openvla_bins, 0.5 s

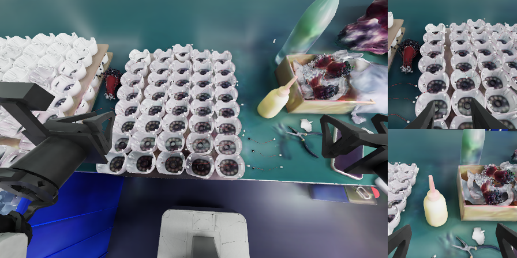R 296 -15 254, 4 -72 69, 100 1 -5, 89. L -191 -25 283, 9 -64 76, 100 6 -7, 38. Camera 424, -2 -40 -92

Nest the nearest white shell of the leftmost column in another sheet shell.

128 128 128 128 128 128 252 97 159 128 58 140 130 68
